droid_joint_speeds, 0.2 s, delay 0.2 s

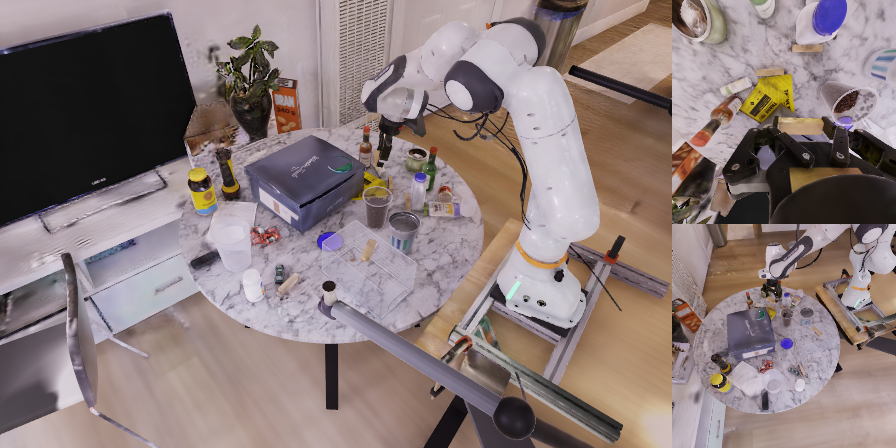R joints 28 28 -45 -121 49 139 -87, 576 -142 175, 15 13 -98, -58 82 2, 75. Camera -80 898 1074, 45 -55 -70, -78 -63 0

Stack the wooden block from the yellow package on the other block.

[0.30, -0.21, -0.09, -0.29, -0.10, 0.22, 0.25, 0.60]
